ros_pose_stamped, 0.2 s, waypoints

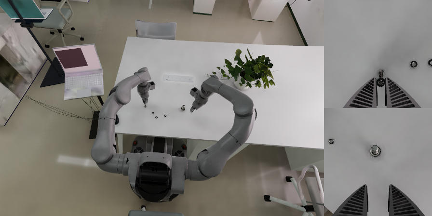R 533 -244 129, 11 9 -99, 65 -76 1, 43. L 602 151 71, 0 0 -100, -80 -60 0, 17. Camera -170 -23 1293, 51 2 -86, 8 -100 3
right_pose: {position: {x: 0.5334, y: -0.2440, z: 0.1285}, orientation: {x: -0.935, y: -0.347, z: -0.065, w: 0.021}}
right_gripper: {position: 0.0432}
left_pose: {position: {x: 0.6015, y: 0.1509, z: 0.0715}, orientation: {x: -0.895, y: 0.446, z: -0.002, w: 0.001}}
left_gripper: {position: 0.0169}

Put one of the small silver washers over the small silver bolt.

right_pose: {position: {x: 0.5337, y: -0.2438, z: 0.1286}, orientation: {x: -0.935, y: -0.347, z: -0.066, w: 0.021}}
left_pose: {position: {x: 0.6008, y: 0.1499, z: 0.0679}, orientation: {x: -0.895, y: 0.446, z: -0.001, w: 0.000}}
left_gripper: {position: 0.0132}
